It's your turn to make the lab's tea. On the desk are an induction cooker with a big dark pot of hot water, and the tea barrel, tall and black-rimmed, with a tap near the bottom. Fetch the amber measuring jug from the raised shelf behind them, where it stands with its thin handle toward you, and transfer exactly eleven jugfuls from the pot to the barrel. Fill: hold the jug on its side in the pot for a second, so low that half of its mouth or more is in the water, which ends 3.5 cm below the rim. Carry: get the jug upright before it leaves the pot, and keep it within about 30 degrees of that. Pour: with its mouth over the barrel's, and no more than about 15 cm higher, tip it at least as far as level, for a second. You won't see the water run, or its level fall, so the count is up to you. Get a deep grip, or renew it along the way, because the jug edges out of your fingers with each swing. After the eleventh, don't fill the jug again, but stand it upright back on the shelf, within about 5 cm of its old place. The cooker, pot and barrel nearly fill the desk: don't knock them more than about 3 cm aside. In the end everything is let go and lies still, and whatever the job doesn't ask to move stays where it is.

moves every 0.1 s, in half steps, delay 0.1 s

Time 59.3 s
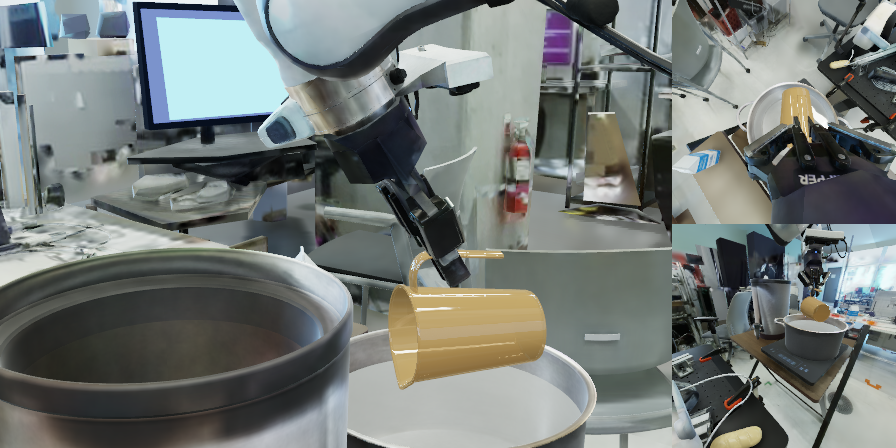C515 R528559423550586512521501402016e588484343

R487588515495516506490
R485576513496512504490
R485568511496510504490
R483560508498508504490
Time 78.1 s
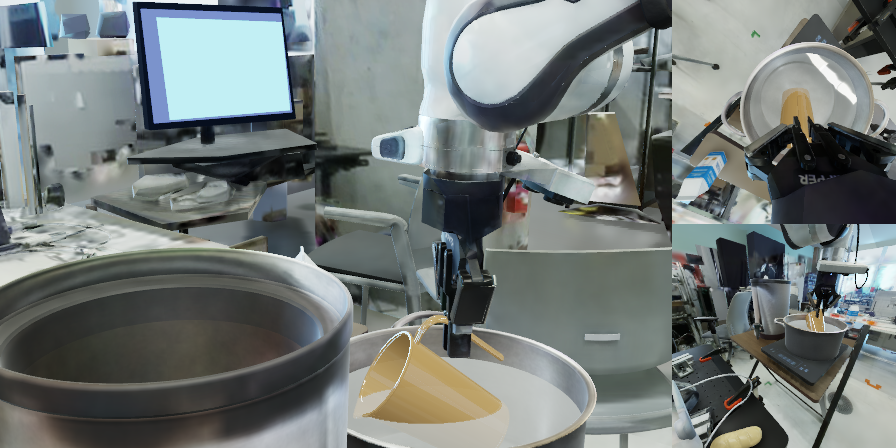C515 R530579428493600497509498400016e615474351

R542494482499492552490
R538496485499492552490
R533498487501492552490
R529498489501492552490
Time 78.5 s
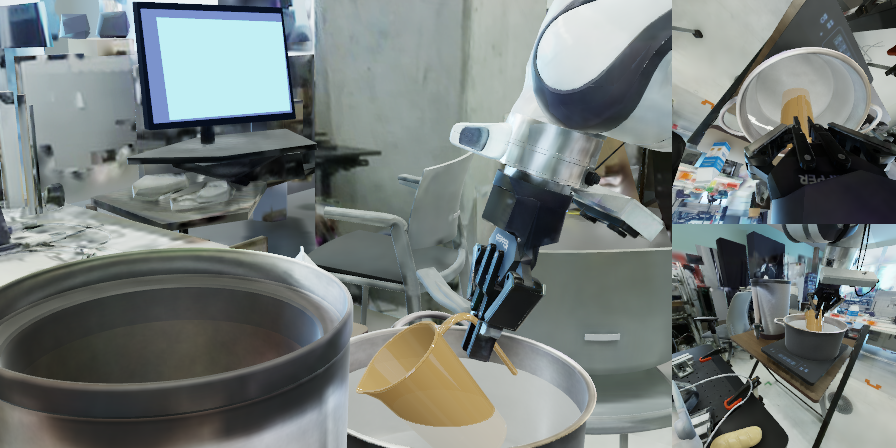C515 R534579427465593494510497401016e628469349

R519486486501492552490
R508474483501492554490
R492438477501492556490
R480408472501492556490
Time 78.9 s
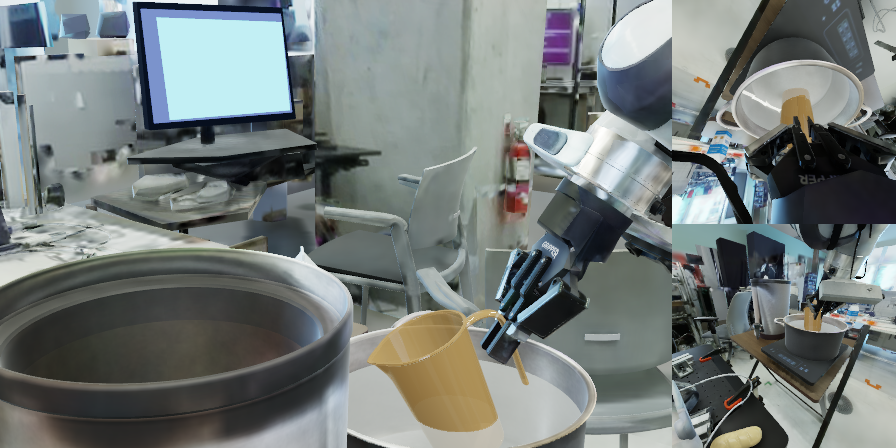C515 R536576424441581491511497401016e641468348

R471378467501490550490
R465362465504486543490
R459354464503472532490
R457352466502460526490
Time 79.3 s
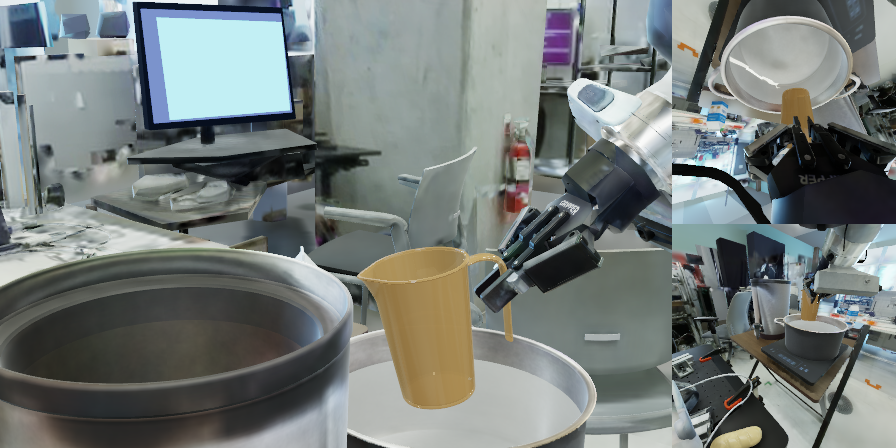C515 R532558418426566487515498401016e650468346

R454352474500450522490
R453350484500444518490
R453352488503440514490
R447354489505440513490
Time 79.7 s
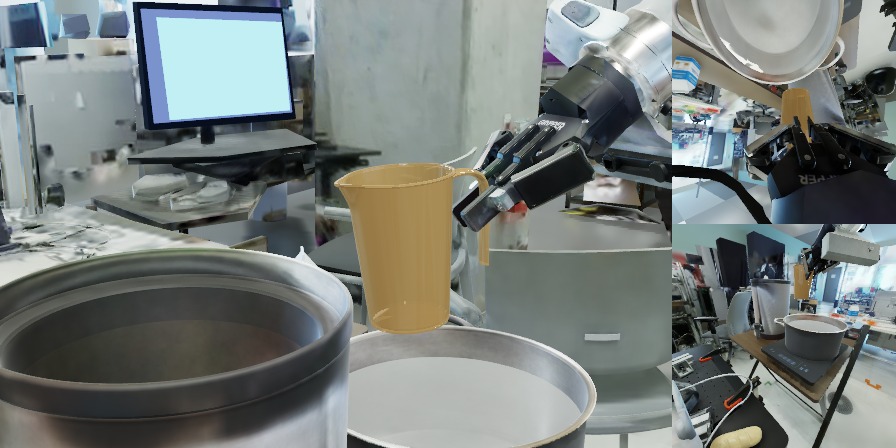C515 R525536412427560468538498408016e649468347

R443360491505440511490
R443364491505442509490
R439394486505446507490
R438424480505452507490
